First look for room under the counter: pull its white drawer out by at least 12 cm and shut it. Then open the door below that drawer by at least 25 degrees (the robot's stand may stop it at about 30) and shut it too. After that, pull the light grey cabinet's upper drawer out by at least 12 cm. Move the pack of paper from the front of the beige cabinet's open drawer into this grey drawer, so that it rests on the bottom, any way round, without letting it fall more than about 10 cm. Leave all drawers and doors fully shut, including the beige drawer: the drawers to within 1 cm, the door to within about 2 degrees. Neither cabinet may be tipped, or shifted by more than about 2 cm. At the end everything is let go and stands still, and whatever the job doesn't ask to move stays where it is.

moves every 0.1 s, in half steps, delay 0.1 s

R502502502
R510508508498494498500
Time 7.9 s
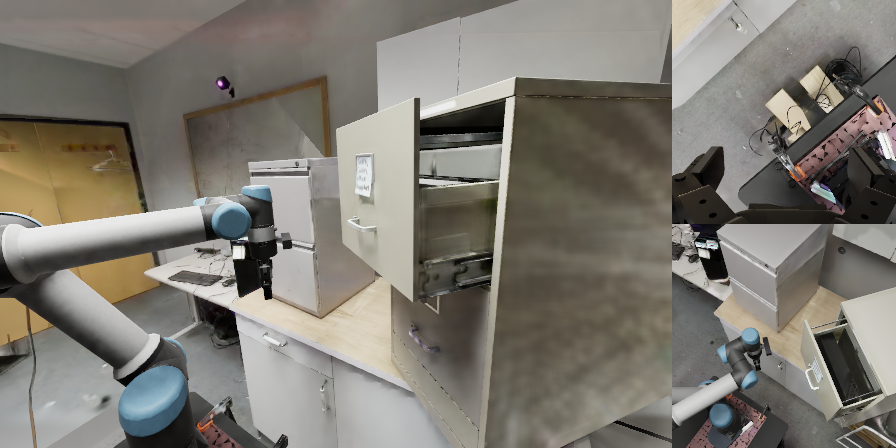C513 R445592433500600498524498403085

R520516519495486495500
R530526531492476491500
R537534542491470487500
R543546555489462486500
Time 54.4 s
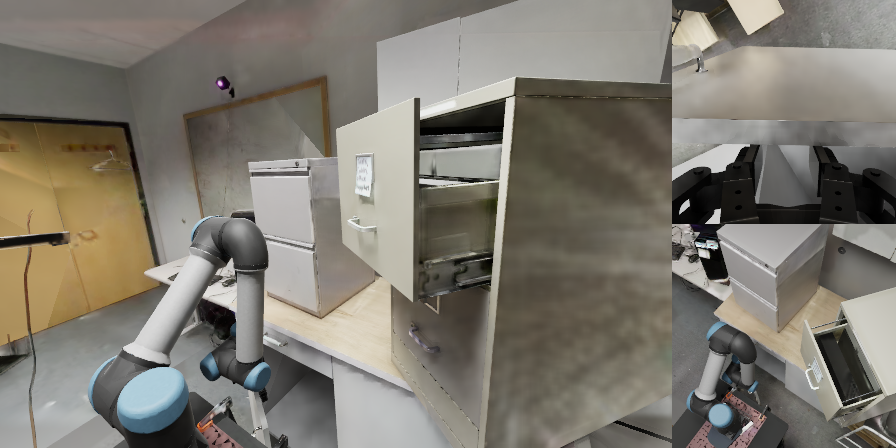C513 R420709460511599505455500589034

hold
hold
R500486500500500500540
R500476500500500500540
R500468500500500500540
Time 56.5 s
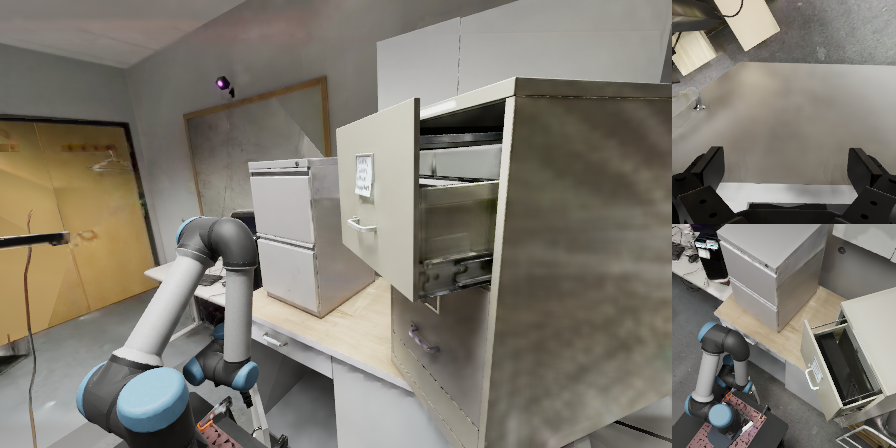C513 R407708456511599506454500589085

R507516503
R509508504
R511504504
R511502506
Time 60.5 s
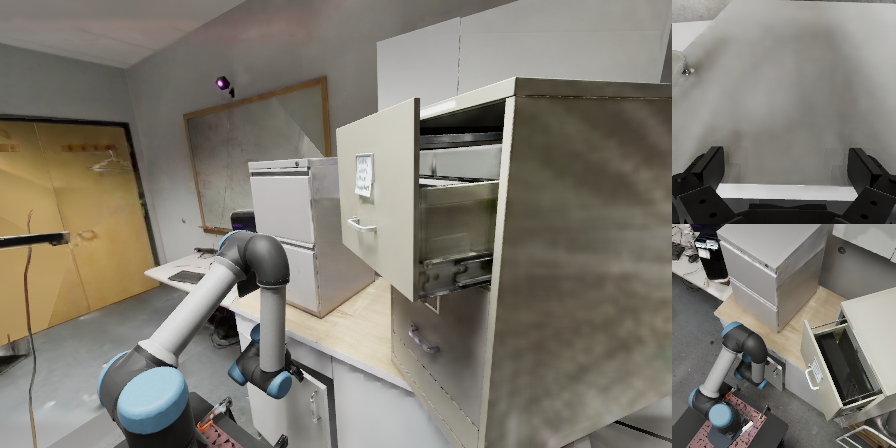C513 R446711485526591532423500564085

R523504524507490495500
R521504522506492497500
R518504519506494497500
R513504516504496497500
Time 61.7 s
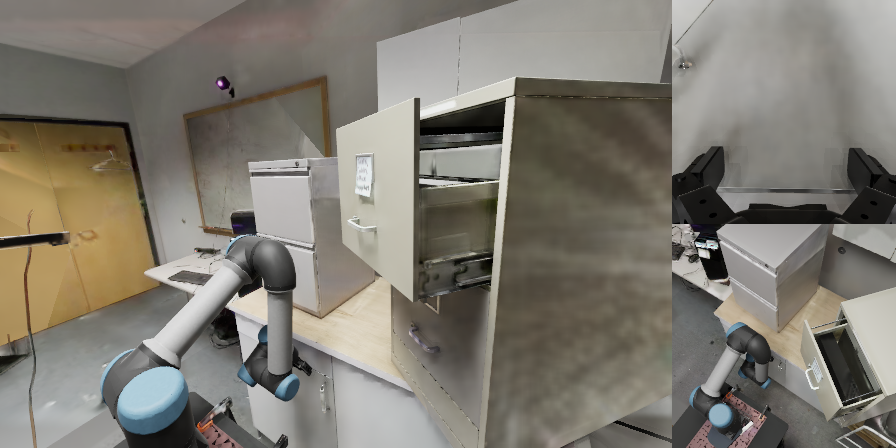C513 R452712492527588540418500557085

R486480478
R486478478
R486478480
R486478480
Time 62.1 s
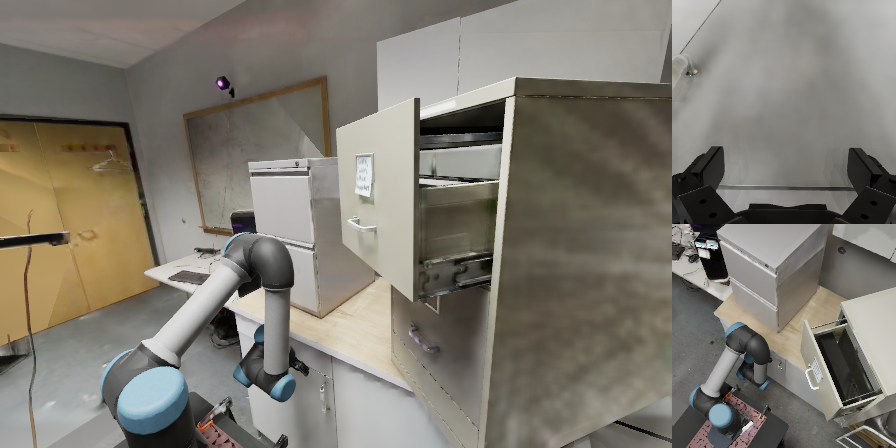C513 R450709489527588539418500557085

R488478480
R488478478
R491482485
R495490493
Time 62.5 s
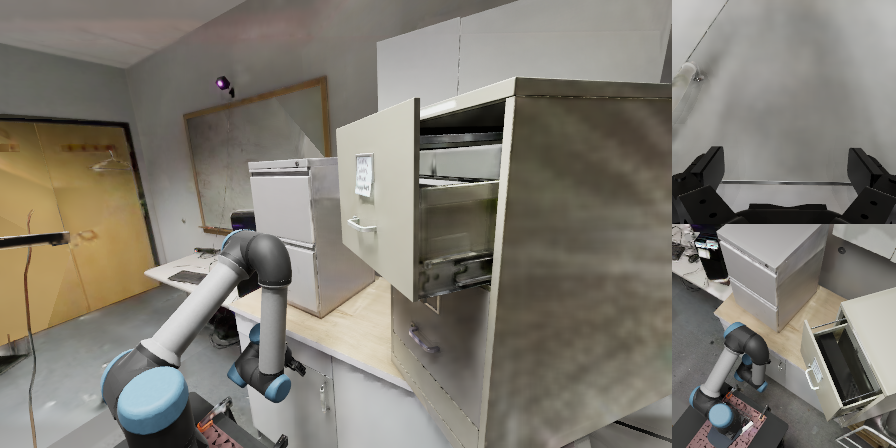C513 R447705485527588539418500557085

R500496500
hold
hold
R492488502499498496500
R469458506494492489500
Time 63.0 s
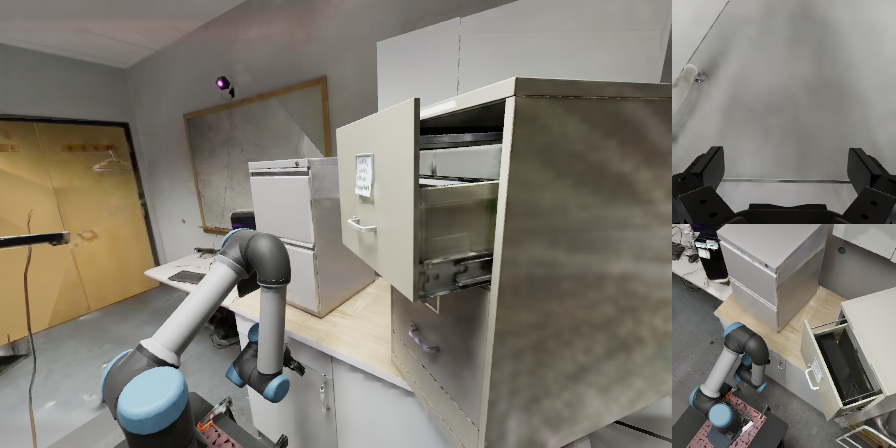C513 R447705484528588539418500557085

R434418509489484476500
R403378507485476466500
R383356496484472458500
R376346481486472458500
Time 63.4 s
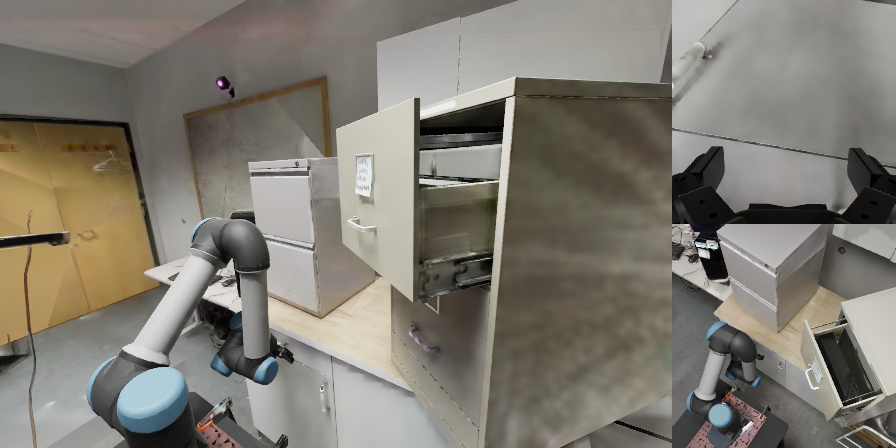C513 R432686485539585537413520546085

R384354470490474459500
R405378463495478464500
R440420473497486476500
R471464485498494488500
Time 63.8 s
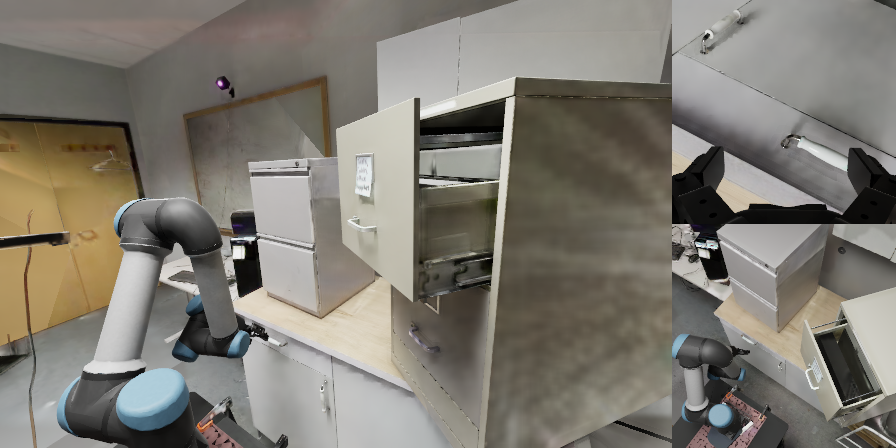C513 R415665480551577539414540533085

R493492497
hold
hold
hold
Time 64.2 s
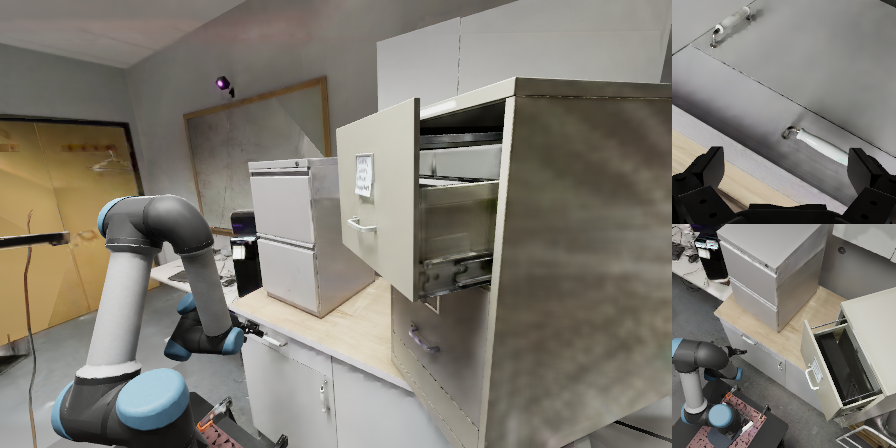C513 R413662479552576539415542532085

R502496508504502501500
R504482530513506502500
R506462562525512503500
R511436598538516505500
R512410624549522509500
R514382644560526513500
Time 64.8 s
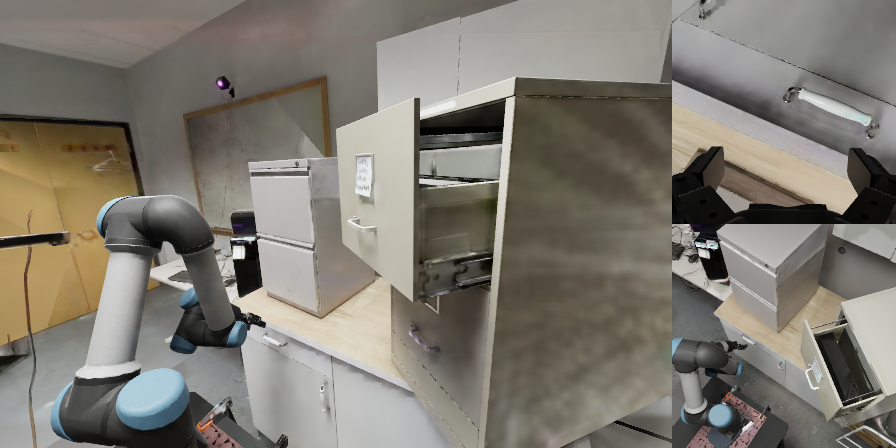C513 R415654491554570547417534544085

R510354657571528517500
R509328661580528521500
R505302660587528526500
R503278650592526531500
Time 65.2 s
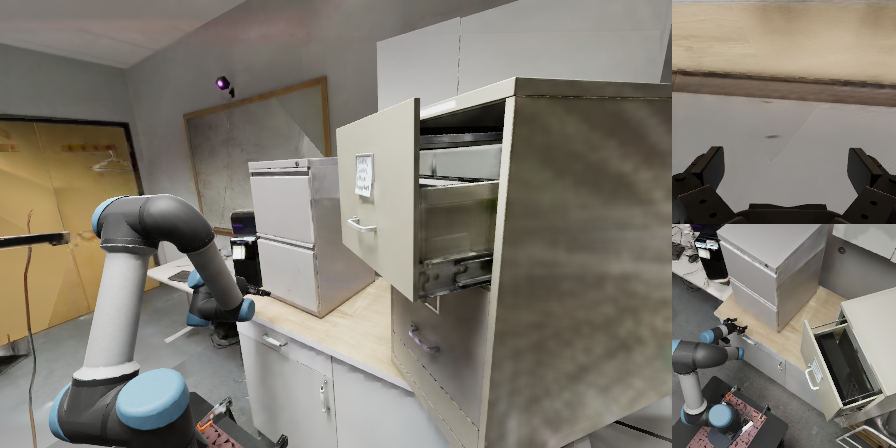C513 R417628519557551565425500566085

R498256635595524537500
R494242615595518538500
R487232592596514540500
R485234568594508541500
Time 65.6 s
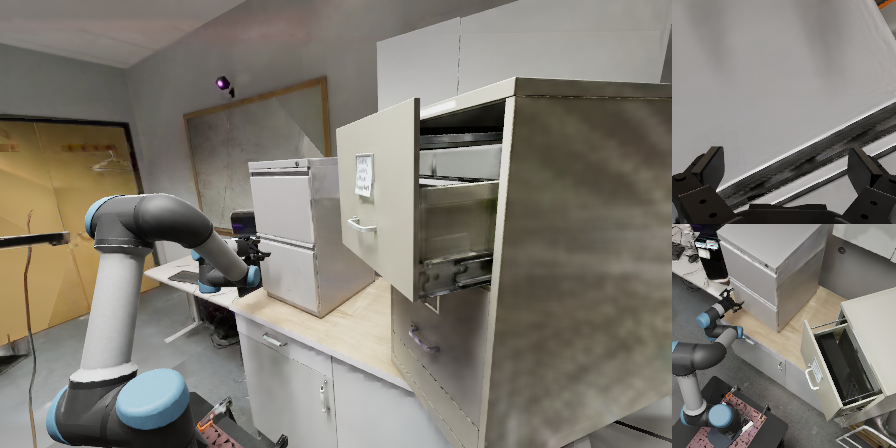C513 R416585543559522578440447560085

R484236544592504543500
R484250521588500542500
R482266501581498537500
R481292487572494535500
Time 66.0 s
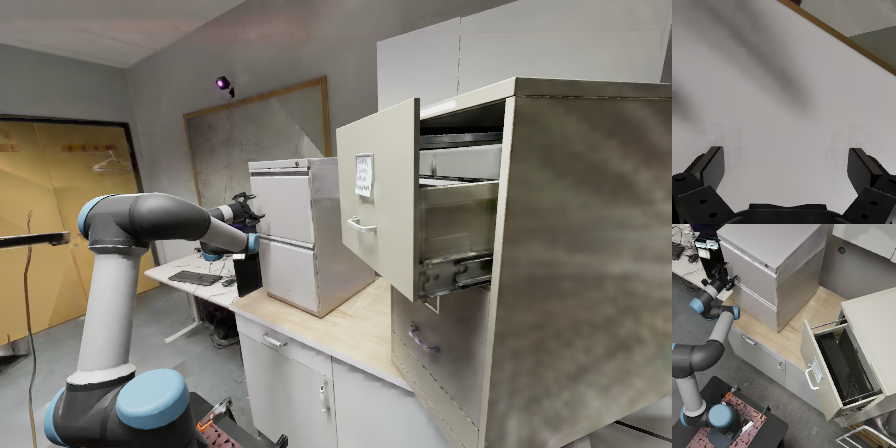C513 R414539551559492580461410520085

R484320479563492529500
R487354476552492525500
R490390478538494517500
R495432483523496512500
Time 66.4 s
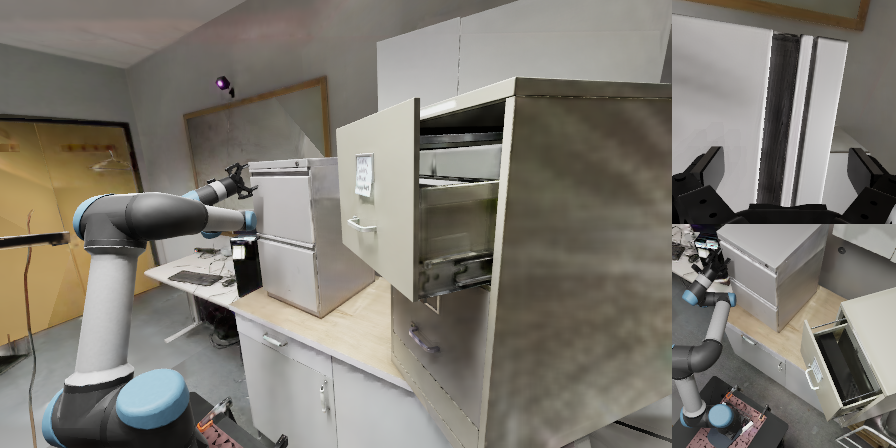C513 R411509548559473576477404483085

R496468491511498504500
R499490496
R498496498
hold
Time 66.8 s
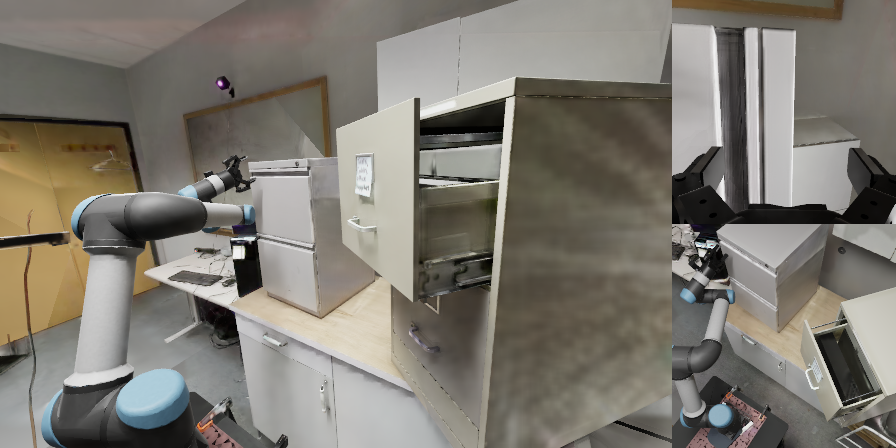C513 R411503546559469575481405476085

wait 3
R506498511
R512496520
R517494525
R517496523
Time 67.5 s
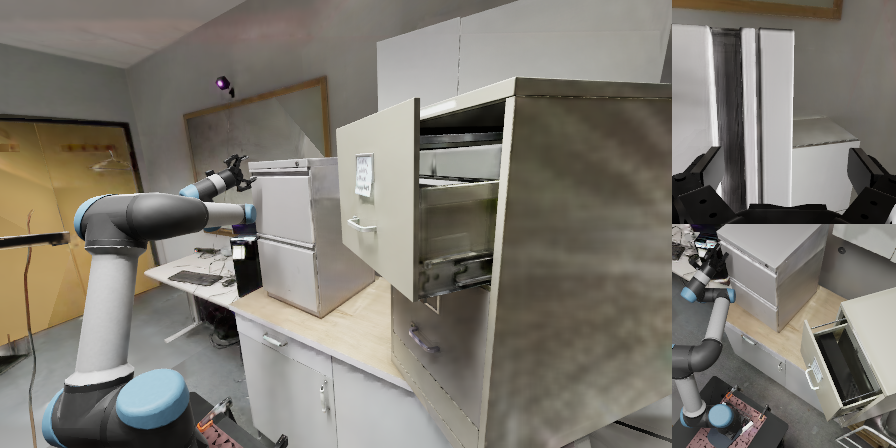C513 R412502548559469574481405476085

R514498522
R514500520
R512498518
R511498514
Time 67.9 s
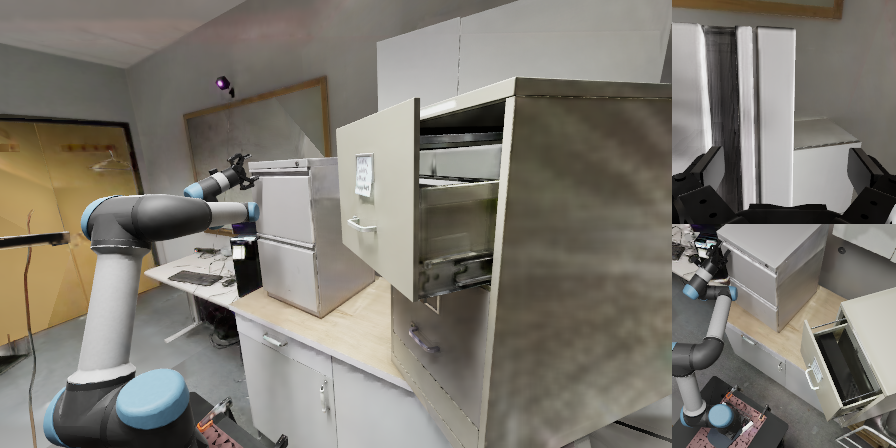C513 R414500551559469574481405476085

R511498514
R511500512
R511498514
R506500509
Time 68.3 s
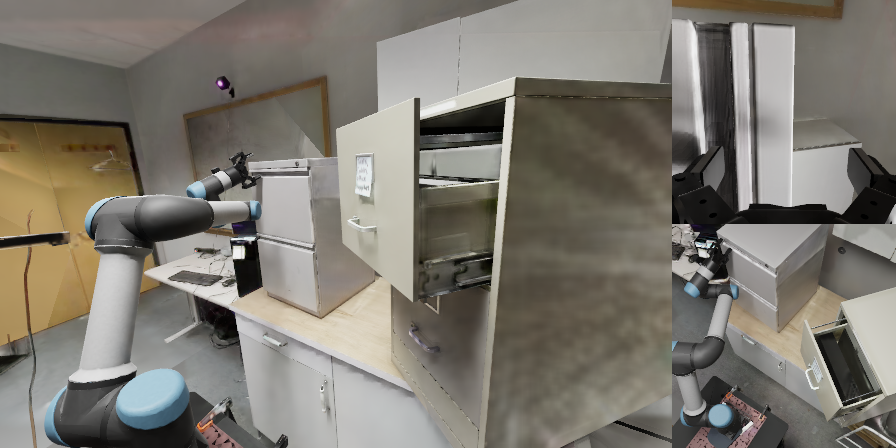C513 R415499553559469574481405476085

R506500509
R506500509
R509496513
R509496513
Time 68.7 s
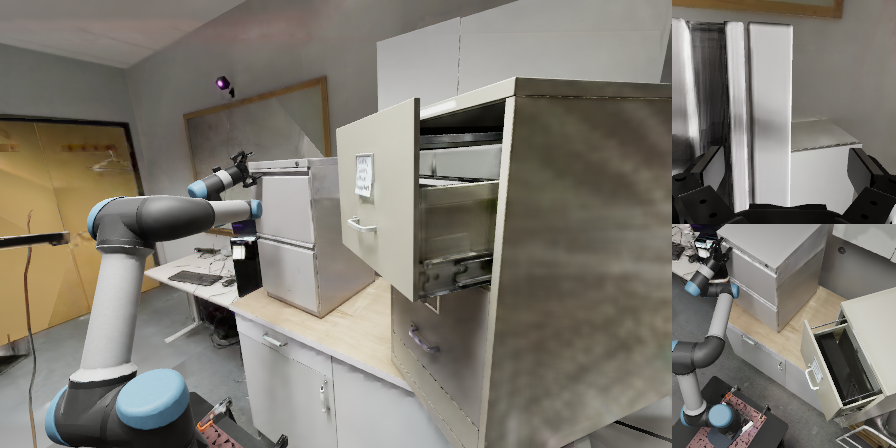C513 R416498554559469574481405476085

R508496511
R508496511
R505492507
R503488506
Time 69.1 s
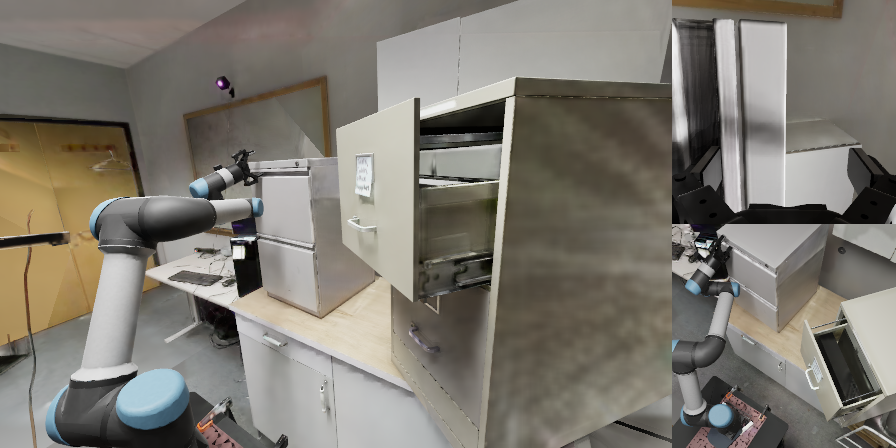C513 R417497555559469574481405476085

R502490502
R502492500
R499490496
R499490496
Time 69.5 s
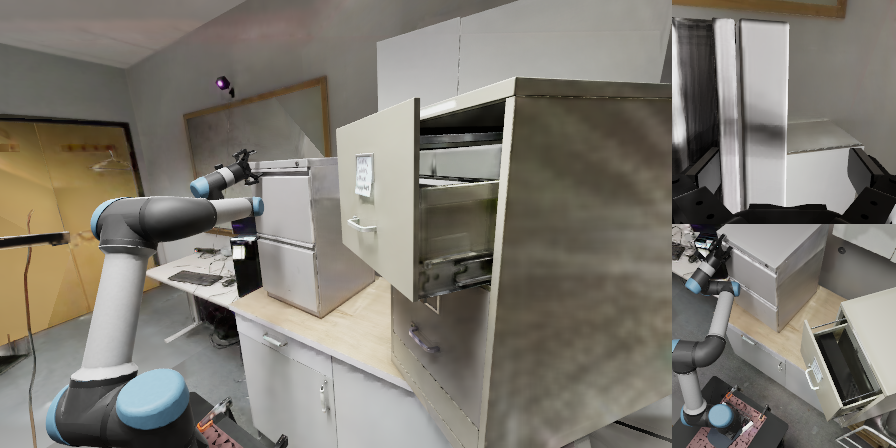C513 R418497556559470575481405477085

R499490496
R499490496
R499492496
R499490496
R499490496
R499492496
R499492496
R499490496
R499492496
R497492494
R497492493
R491492487
R489492484
R483492477
R481492473
R478492470
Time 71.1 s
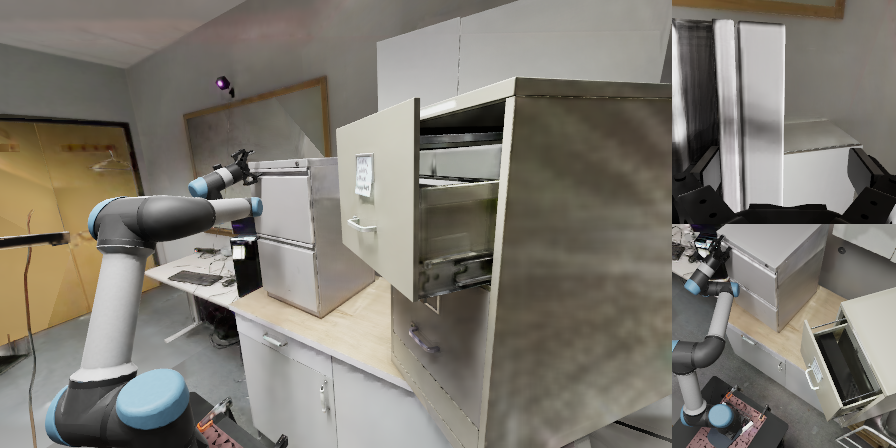C513 R416497554559470575481405477085

R478492472
R480492471
R480492471
R478492470
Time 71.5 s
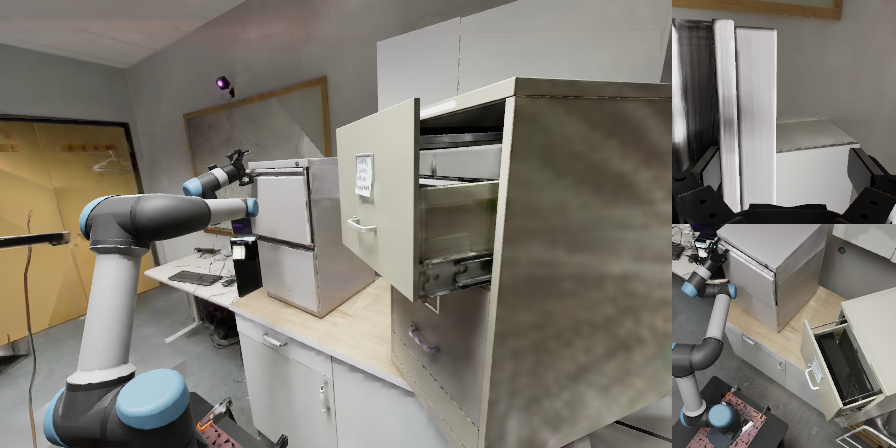C513 R413497550559470575481405477085

R478492470
R478492470
R480492469
R480492469
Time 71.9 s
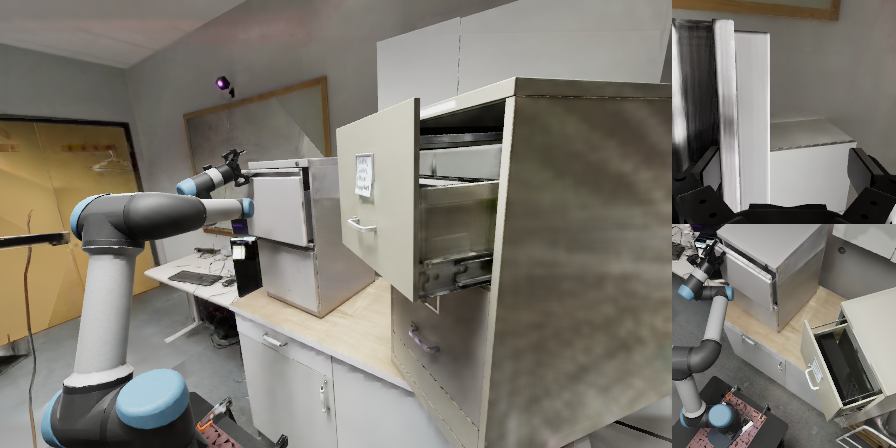C513 R410497547559470575481405477085

R480492469
R480492469
R480492469
R480492469
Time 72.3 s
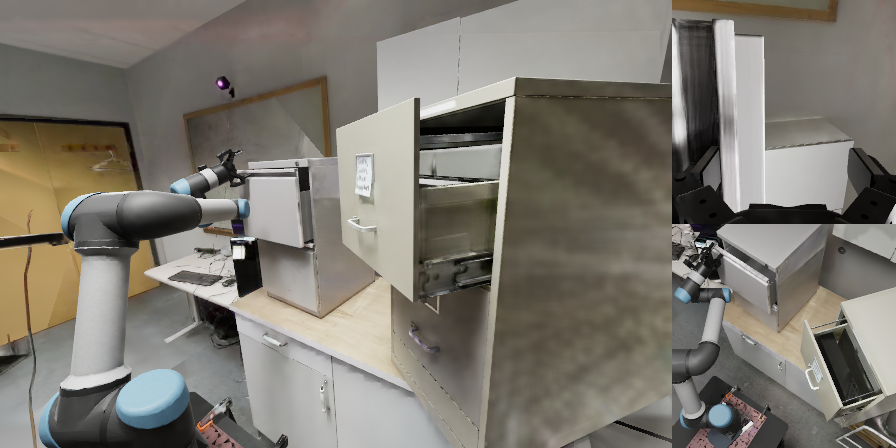C513 R406497543559470575481405477085

R480492469
R480494469
R480494469
R480494469
